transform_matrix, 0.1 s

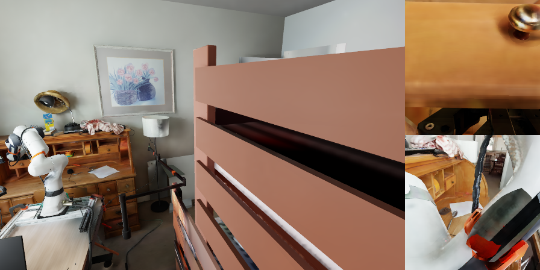R 674 479 188, 56 6 -83, -11 99 -1, 5. Camera -1668 -699 1016, 92 -27 -28, -28 -96 0
matrix: -0.821 -0.112 0.560 0.674 -0.098 0.994 0.056 0.479 -0.563 -0.009 -0.827 0.188; gripper: 0.005

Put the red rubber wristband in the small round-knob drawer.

matrix: -0.822 -0.103 0.560 0.683 -0.089 0.995 0.052 0.483 -0.563 -0.007 -0.827 0.184; gripper: 0.000
